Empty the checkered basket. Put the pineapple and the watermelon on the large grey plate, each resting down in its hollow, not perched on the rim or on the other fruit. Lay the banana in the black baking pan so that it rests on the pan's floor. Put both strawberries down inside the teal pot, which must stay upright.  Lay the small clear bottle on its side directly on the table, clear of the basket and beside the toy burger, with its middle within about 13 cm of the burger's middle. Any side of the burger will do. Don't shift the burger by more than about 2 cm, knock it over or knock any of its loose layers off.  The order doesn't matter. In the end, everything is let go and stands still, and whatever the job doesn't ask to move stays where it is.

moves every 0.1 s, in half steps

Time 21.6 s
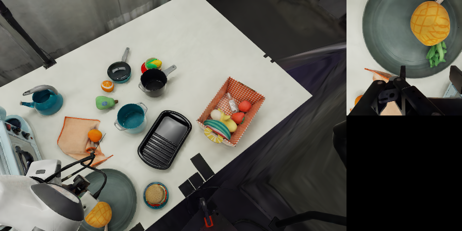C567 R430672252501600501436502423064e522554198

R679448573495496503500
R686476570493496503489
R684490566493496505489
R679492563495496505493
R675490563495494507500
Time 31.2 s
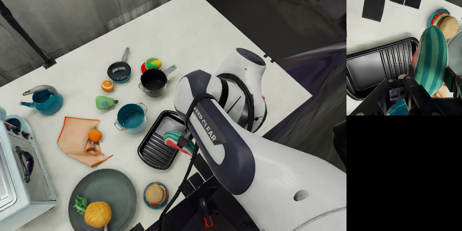C567 R507664291464589472445455429044e542552202

R349506398493516517490
R351506401493516517490
R351514403493516517490
R352522405493516517490
R358542408494516515490
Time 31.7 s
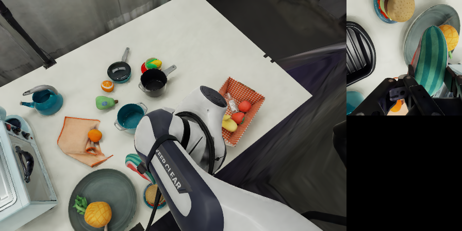C567 R476667271449581471449444435044e542551194

R362558410494514513490
R374580420495512509490
R385596430495508507490
R412598454497506504490
R431596473
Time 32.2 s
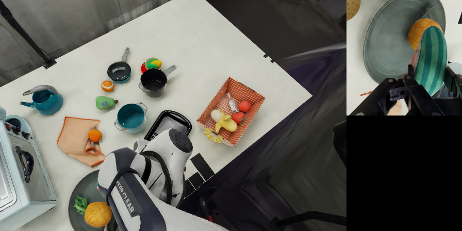C567 R453680254441576471450438440044e536551196

R460568496
R476542511
R485518520
R484506524
R485502522
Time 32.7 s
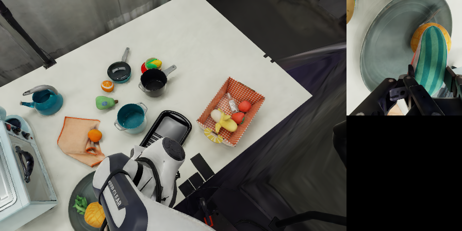C567 R451686252442576471449438440044e531553200

R487504522
R489506519
R492508513
R495508507
R498506502
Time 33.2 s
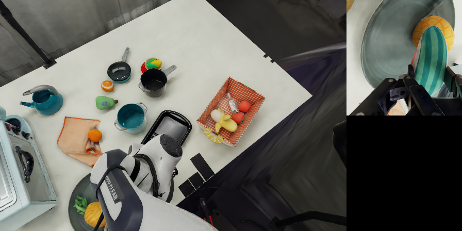C567 R449687254442576472449439440044e529553201

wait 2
R502496498
R502494498
R502494498
R502494498
R502494498
R502494498
R502494498
R502514498
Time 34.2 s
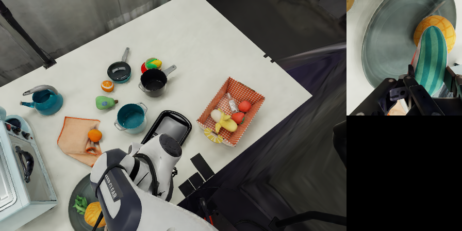C567 R449687255442576472449439440044e529553202

R503530496
R503542496
R505550497
R505552497
R504548499
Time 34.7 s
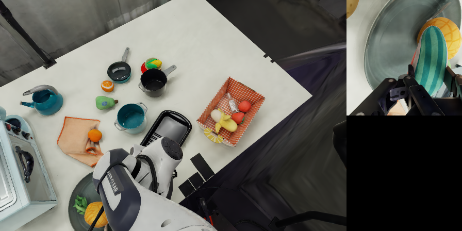C567 R449692254441576472449438440044e527554204

R502542500
R499538504
R497536504
R497536506
R497530506
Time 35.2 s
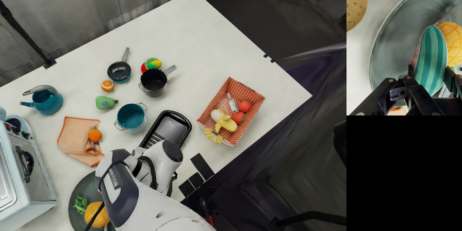C567 R450696253441576472449438440044e524555206

R497526508500500500522
R497520508500500500522
R497516508500500500522
R497514506498500498514
R497514506498500498505
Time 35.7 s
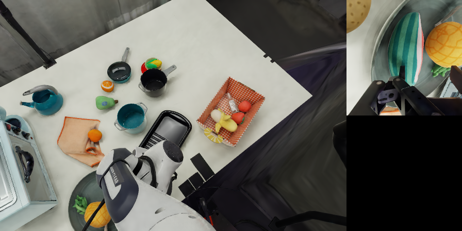C567 R450697254441576472449438440066e523556207

R497514504
R499512504
R500508502
R500504500
hold
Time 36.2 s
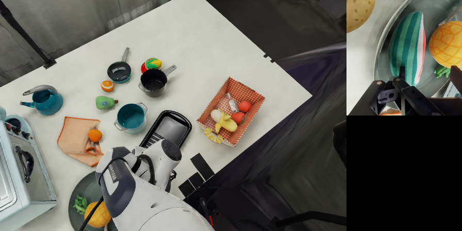C567 R449699254442576471449438440066e522557209

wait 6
R517476507
R534452515
R549414522
R556378520
R568350520
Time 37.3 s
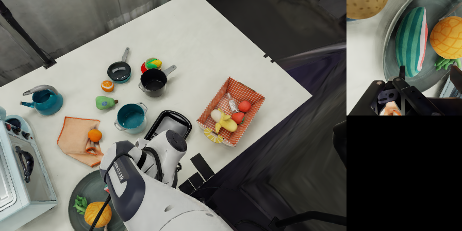C567 R454691260443577472449440439066e528555205

R578334518
R609360531503496492500
R635392545509490483500
R651430557514488476500
R656456568514486472500
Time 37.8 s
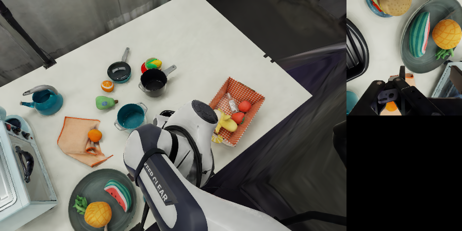C567 R476670272450583476448449431066e542551193

R654474576514486472500
R652482579512484472500
R651486583512484472500
R653488588512482472500
R654494592515480470500
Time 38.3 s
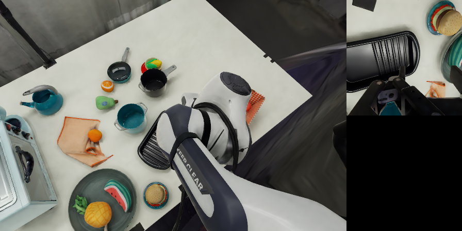C567 R504667289468593484446468422066e545551193

R656498594515480470500
R656504594515478468500
R655508598515478468500
R657514602514480472500
R656518604512484475500
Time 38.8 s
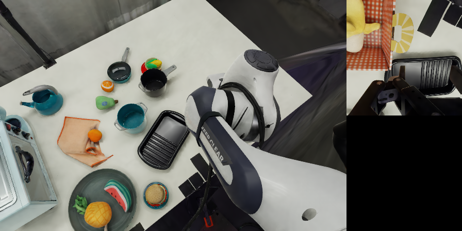C567 R533667306486599493451487414066e544552201

R655524602511486477500
R651526602510486477500
R625526585509488479500
R600524572507488483500
R564516548504492488500
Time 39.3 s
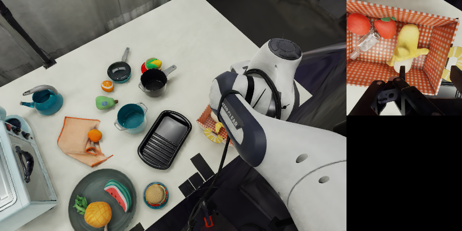C567 R556671320497600499456498410066e542555212

R536506528501494492500
R520500515501496494500
R515494510
R513494508
R513494506
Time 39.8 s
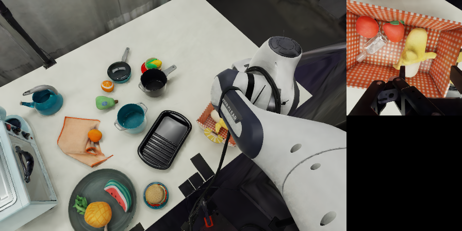C567 R558672323499600500457499410066e542556215

R512496504
R508498501
hold
hold
hold
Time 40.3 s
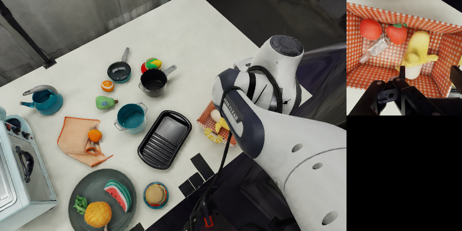C567 R559671323500600500458500409066e542556215

hold
hold
hold
hold
hold
R500528500
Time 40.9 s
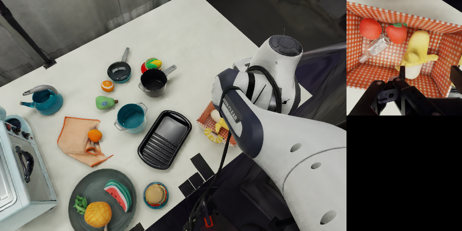C567 R559672323500600500458500409066e541557216

R498556500
R498584500
R496604499
R492602497
R490598497
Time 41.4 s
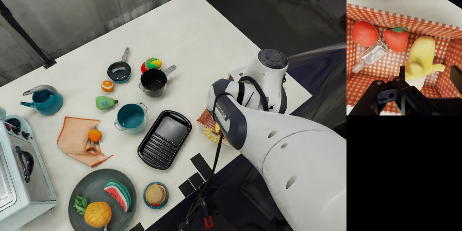C567 R560686323502600499458500409066e539560223

R488588498
R490570499501502506500
R490558497503502507500
R492548497503502507500
R494542497503502507500
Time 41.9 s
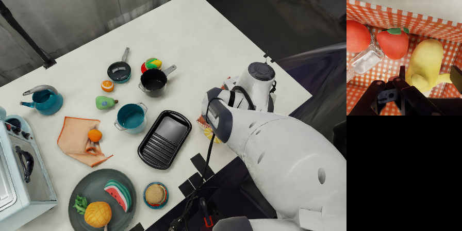C567 R560698324502600498459499409066e537564230

R492536497503502507500
R492530497503502507500
R492526497503502507500
R492524497503502507500
R492524497503502507500
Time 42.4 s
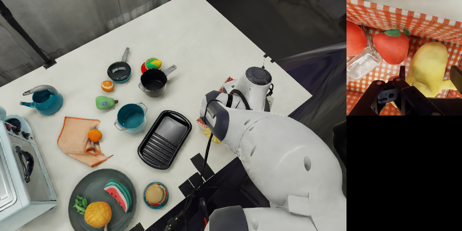C567 R560703323502600498459499409066e536566233

R492524497503502507500
R492520497503502505500
R492514499503504505500
R492508499503504507500
R492504499503504507500
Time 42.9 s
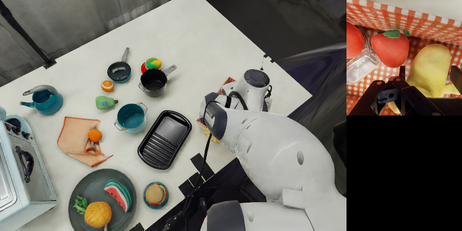C567 R560705323503600498459499409066e536567234

R492504499503504507500
R492504499503504507500
R492502497503502505500
R497502495
R497500493
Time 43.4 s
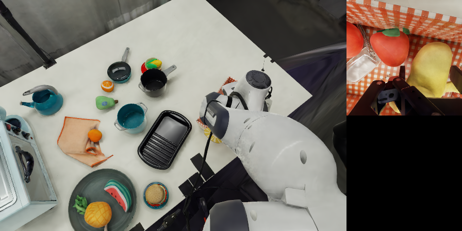C567 R559706324500600499457500409066e537567234

R497498493
R497496495
R497496495
R498494498
R498494498
R498494498
R498496498
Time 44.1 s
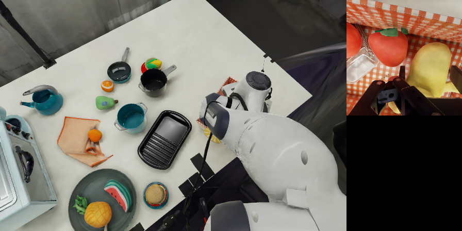C567 R559706323500600500458500409066e537567234

hold
hold
hold
R500500500500500500460
R500500500500500500460
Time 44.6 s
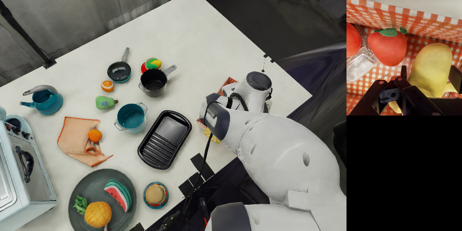C567 R559705323500600500458500409057e537567234

R500500500500500500460
R500500500500500500460
R500500500500500500460
R500500500500500500460
R500500500500500500460
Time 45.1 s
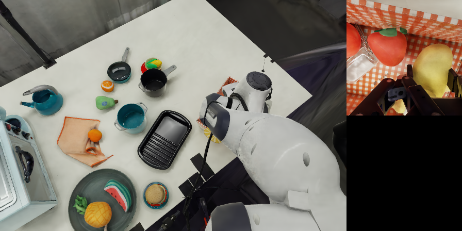C567 R559705323500600500458500409047e537566233

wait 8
R500472500
R500444500
R500398498
R503362494
R496340489
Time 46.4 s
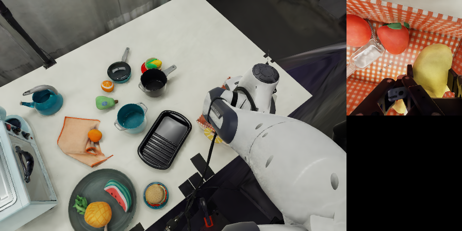C567 R558693324499600502459501409047e539562227

R488332488496504497490
R458368482494518497490
R437408476495534495490
R417454471495552495490
R406486468493564493490
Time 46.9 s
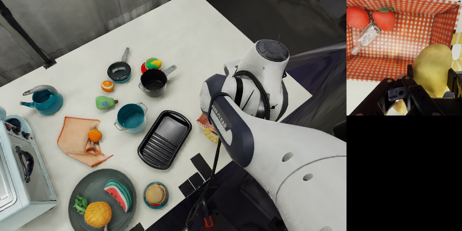C567 R547672322497600502446500416047e541555213

R393508462493572493490
R385518460493574493490
R382526462495576493490
R384534464499576494490
R385548469501568494490
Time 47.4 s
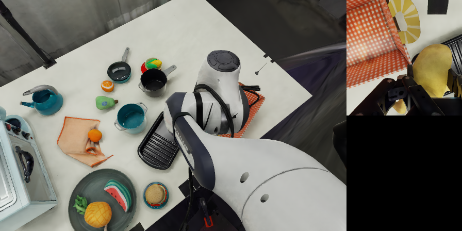C567 R522676314497600499415497447047e537555210

R385562471501560494490
R391580473501546494490
R392596480501536492490
R415594489499526494490
R434588496499520494490
